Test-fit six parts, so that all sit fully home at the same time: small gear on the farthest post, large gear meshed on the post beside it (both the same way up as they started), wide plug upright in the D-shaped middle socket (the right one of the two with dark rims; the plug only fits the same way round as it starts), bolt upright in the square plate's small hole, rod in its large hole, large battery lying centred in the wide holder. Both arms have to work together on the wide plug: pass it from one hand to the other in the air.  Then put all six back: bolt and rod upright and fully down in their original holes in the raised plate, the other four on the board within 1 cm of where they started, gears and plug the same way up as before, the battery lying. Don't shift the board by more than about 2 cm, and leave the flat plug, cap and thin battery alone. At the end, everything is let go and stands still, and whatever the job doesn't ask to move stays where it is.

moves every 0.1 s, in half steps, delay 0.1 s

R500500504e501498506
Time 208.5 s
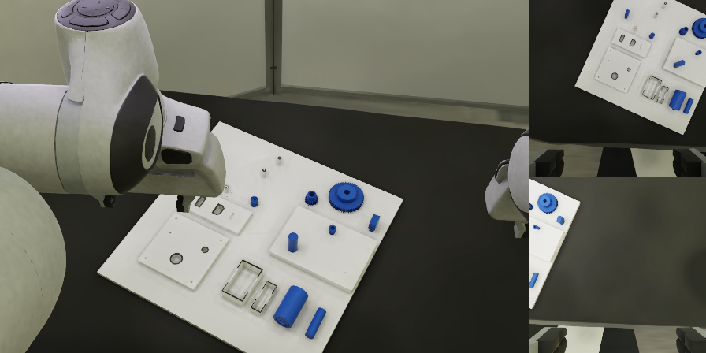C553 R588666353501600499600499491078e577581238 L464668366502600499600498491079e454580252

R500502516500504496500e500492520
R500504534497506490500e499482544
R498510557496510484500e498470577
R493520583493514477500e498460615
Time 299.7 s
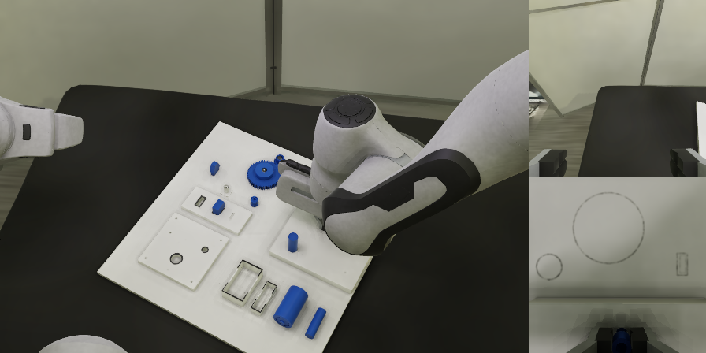C553 R530735399500600500587500451011e584604335 L411690420507571570600500490075e402597302

R500476500
R500466500
R500458500
R500456500
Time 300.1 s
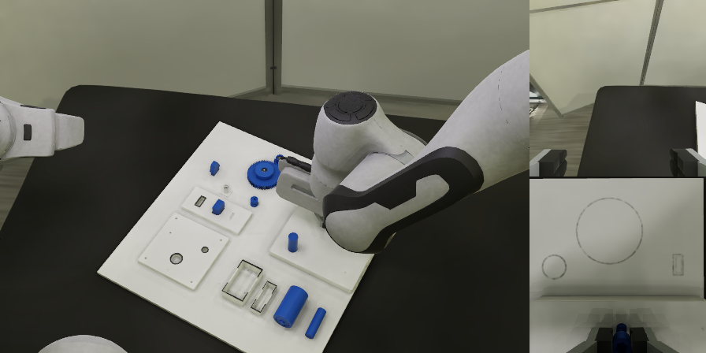C553 R530732400500600500587500451011e585602334 L411690420507571570599500490075e402597302

R500454500
R494448497
R487444493
R459452488
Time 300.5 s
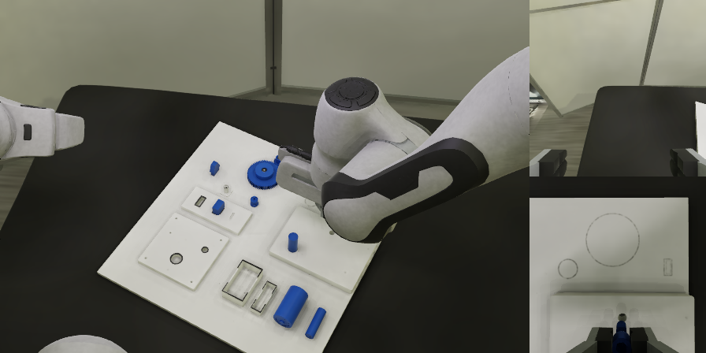C553 R529726400500600501587500451011e585599331 L411690420507571570599500490075e402597302

R434464485
R420476483
R406488484
R398496489
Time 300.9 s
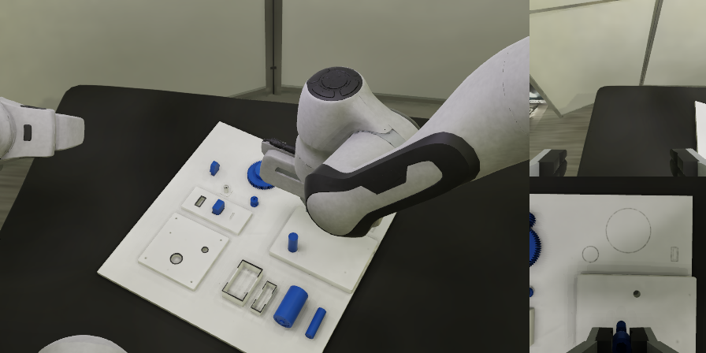C553 R522720398500600501588500453011e583596329 L411690420507571570599500490075e402597302

R392498492498506500490
R415504499496506500490
R416510501496506502490
R412514502496506502490
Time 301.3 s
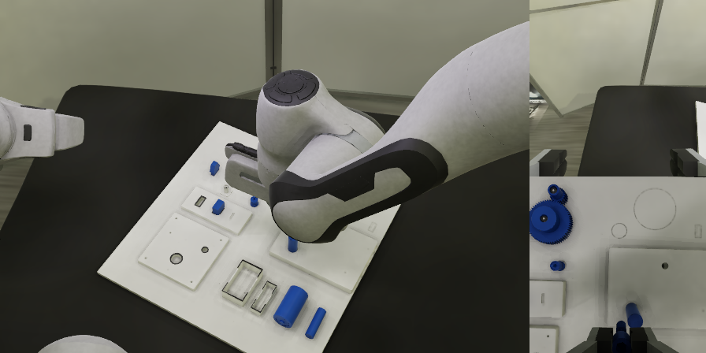C553 R509718395501600502588500453011e577597329 L411690420507571570599500490075e402597302

R400516501496508502490
R416516503496506502490
R412516504496506500490
R410516504496506500490
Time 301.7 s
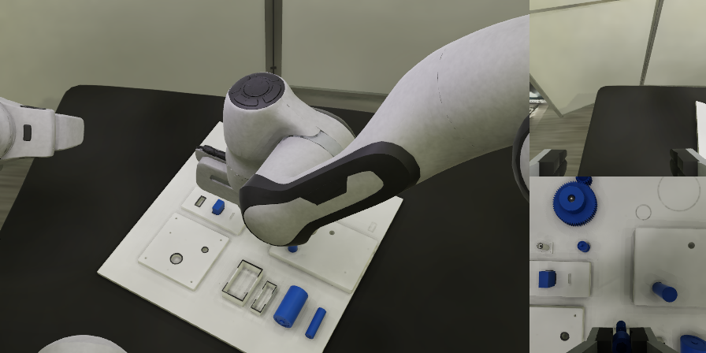C553 R498717393500600502588501453011e572599331 L411690420507571570599500490075e402597302

R400516503496506500490
R416518505496506500490
R422534506496506500490
R432546507498506500490
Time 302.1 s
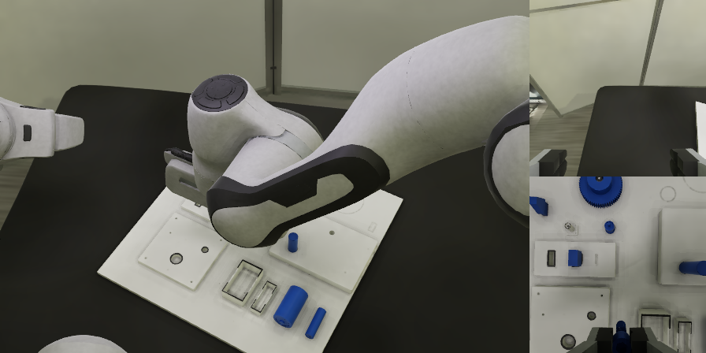C553 R487717392500600501588501453011e567602333 L411690420508571570599499490075e402597302

R439552509498506500490
R445554508
R455544511
R467542514
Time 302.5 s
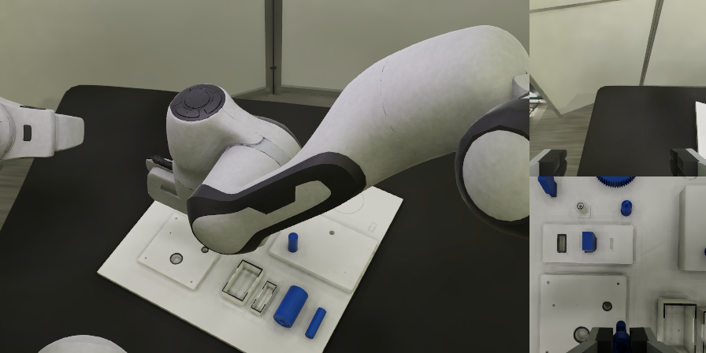C553 R480721390499600500588501452011e563606335 L411690420508571570599499490075e402597302

R478542517
R484540516
R485540514
R485540512
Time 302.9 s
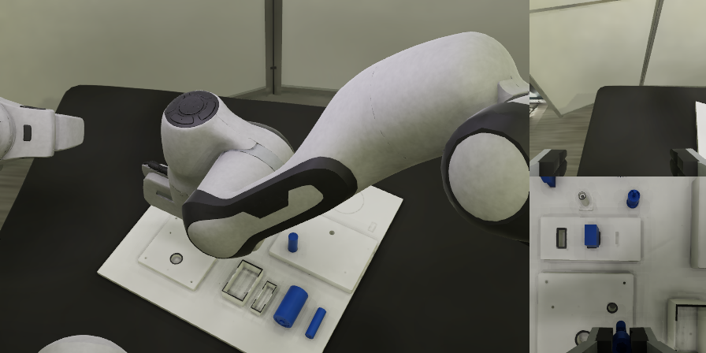C553 R478725391500600499588500452011e561609337 L411690420508571570599499490075e402597302

R483540512
R481540512
R481534512
R481528512
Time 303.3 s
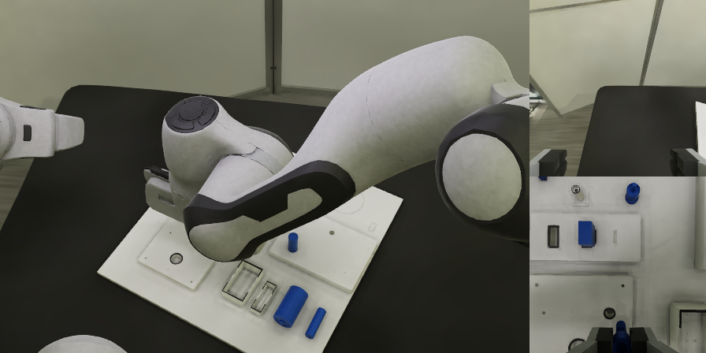C553 R479728391501600499588499452011e561611338 L411690420508571570599499490075e402597302

R481522512
R481520512
R481518512
R481518510
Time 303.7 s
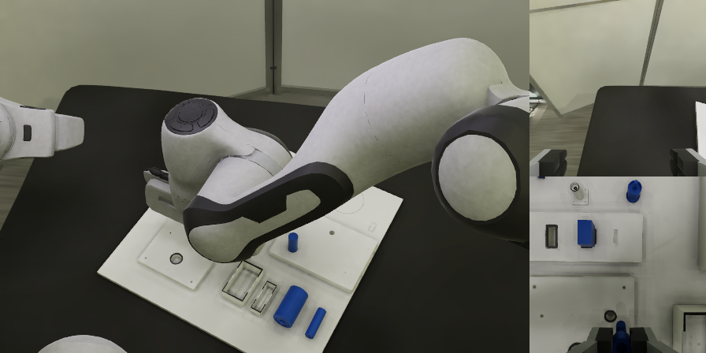C553 R478729391501600499587499452011e560612338 L411690420508571570599499490075e402597302

R487514505
R492508505
R498502502
R502498502
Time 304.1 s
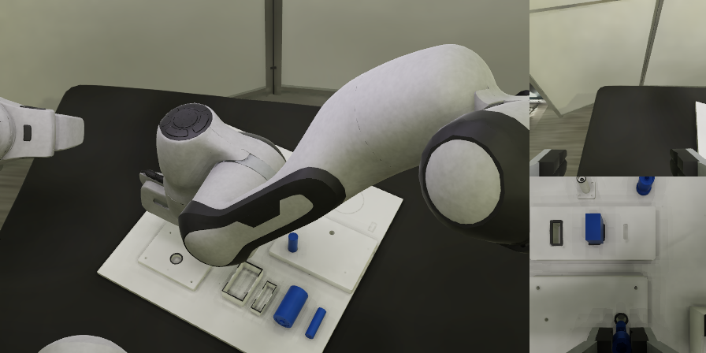C553 R476731392500600500587500451011e559614339 L411690420508571570599499490075e402597302

R502496500
R502496500
R502496498
R504496498
R504496498
R504496498
R504496498
R504496498
R504500498
R504504498
R504506498
R504506498
R504506498
R504506498
R504506498
R504506498
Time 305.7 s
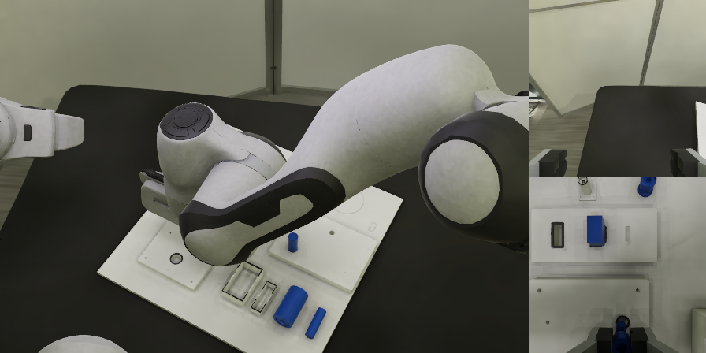C553 R476731393500600500587500451011e559614339 L411690420508571570599499490075e402597302

R502504498
hold
hold
hold
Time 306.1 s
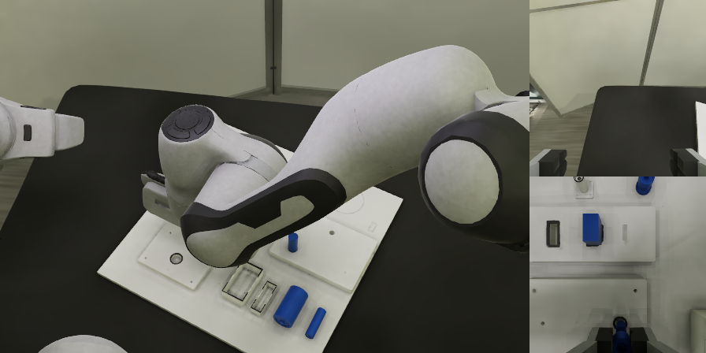C553 R477732392500600500587500451011e559614339 L411690420508571570599499490075e402597302

R500502502
hold
R500504502
R498504500
R498504500
R498504500
R498506500
R498506500
R498508500
R498510500
R498510500
R498510500
R498510500
R498510500
R498510500
R498510500
R498506500
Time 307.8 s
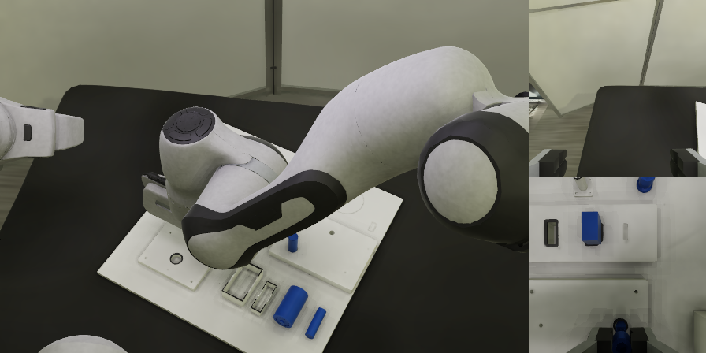C553 R477733392499600500587501451011e559615340 L411690420508571570600499490075e402597302

hold
R498492500
R500490500
R500490502
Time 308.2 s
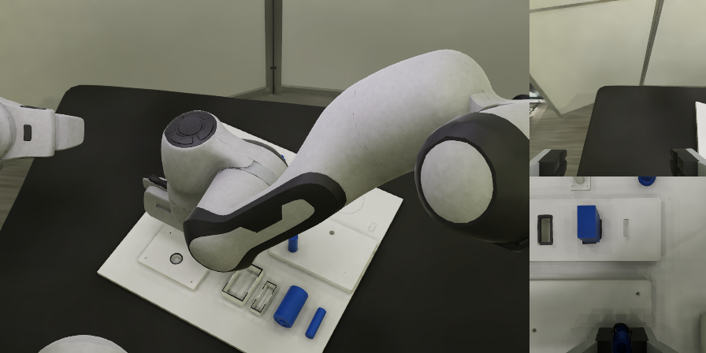C553 R477735392499600500587501451011e558616340 L411690420508571570600499490075e402597302

R500490500
R500490500
R500496500
R500502500
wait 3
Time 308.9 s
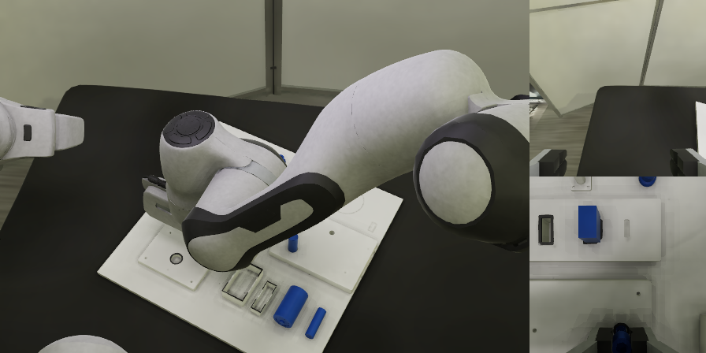C553 R476735392500600500587500451011e558616340 L411690420508571570599499490075e402597302

hold
R500502500500500498514
R500502500500500500514
R500502500500500500514
hold
R504502502
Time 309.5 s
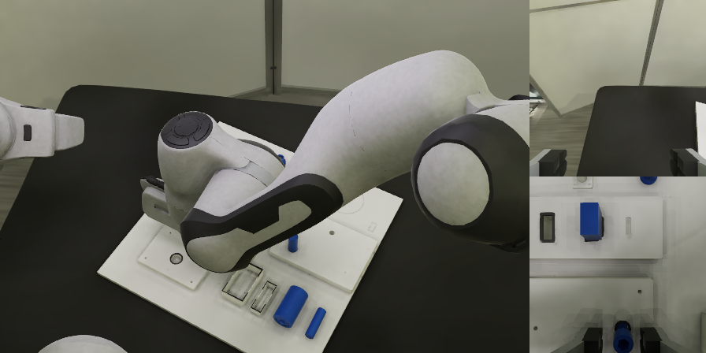C553 R476735392500600500587500451026e558616340 L411690420508571570599499490075e402597302

R504502502
hold
R500480500
R500460500
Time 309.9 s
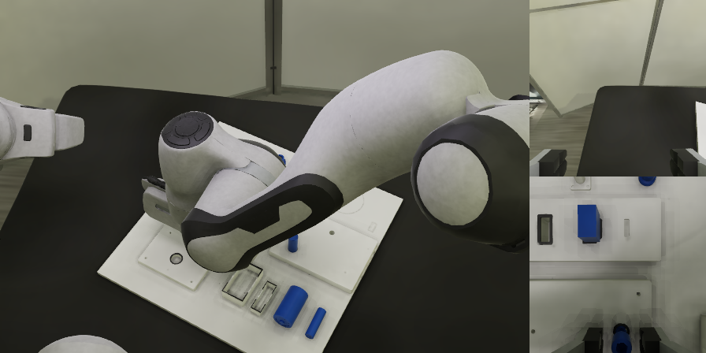C553 R476735392500600500587500451026e558616340 L411690420508571570599499490075e402597302

R502436500
R508414497
R538420494
R569432488
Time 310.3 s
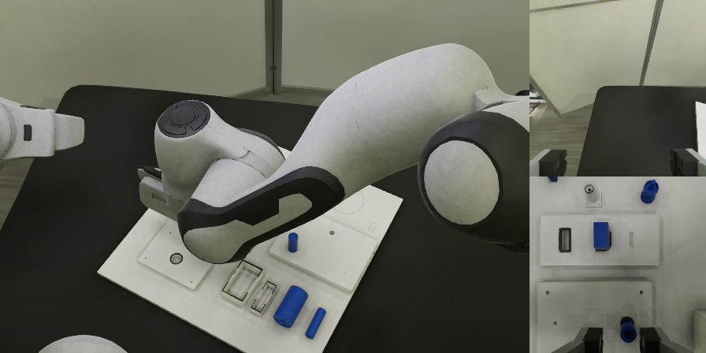C553 R476728394500600502587501450026e559613339 L411690420508571570599499490075e402597302

R587452483
R604472479494498501507
R608482476494496501507
R608488474496496502505
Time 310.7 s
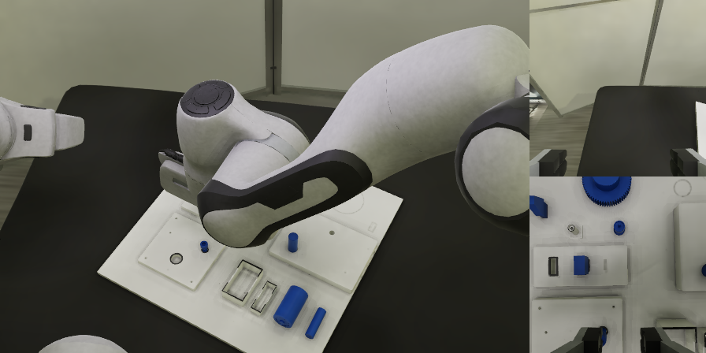C553 R487722395502600502586499449029e565607336 L411690420508571570599499490075e402597302

R576490474496496504500
R574490474497496506505
R578488473497496506505
R584488475499496506505
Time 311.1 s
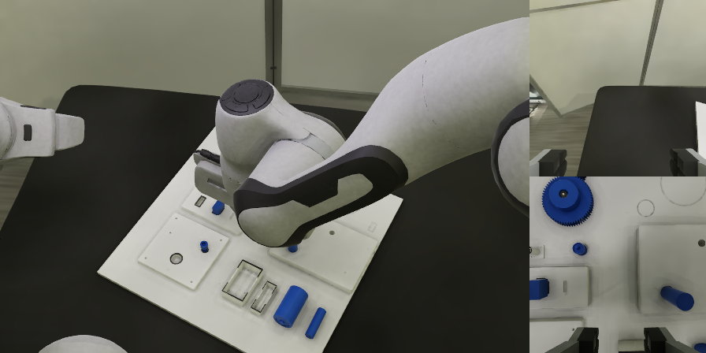C553 R499722395503600501586498449033e571602334 L411690420508571570599499490075e402597302

R570488478499498506500
R556504478499498506500
R540516478499496506500
R528524479499496506500
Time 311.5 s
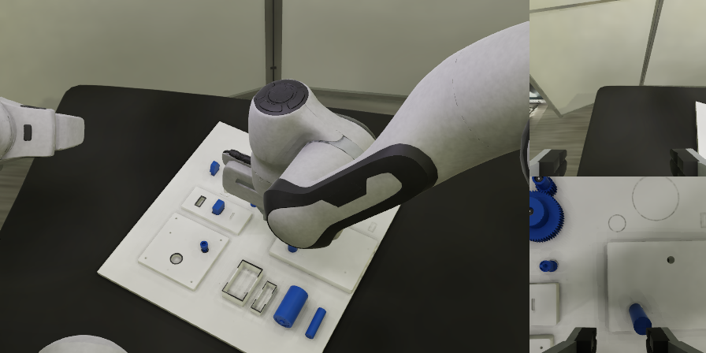C553 R509723394503600500586498449035e576599332 L411690420508571570599499490075e402597302

R524526483499496506500
R517526488501496506500
R511526491501496506500
R505526491501494506500
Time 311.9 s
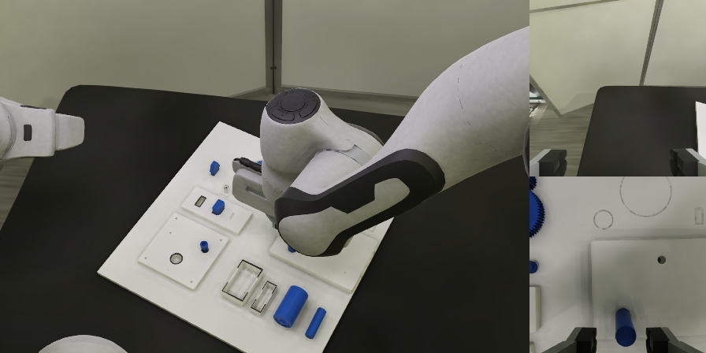C553 R513726393503600499586497448035e577600332 L411690420508571570599499490075e402597302

R501528492501496506500
R497528492501496506500
R497528494501496506500
R495522494503496506500
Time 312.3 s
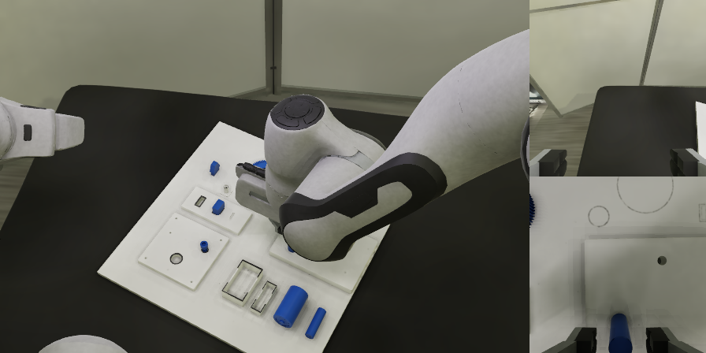C553 R514729393502600499586498449035e577601333 L411690420508571570599499490075e402597302

R496516496503496506500
R496512496
R496508496
R496508496
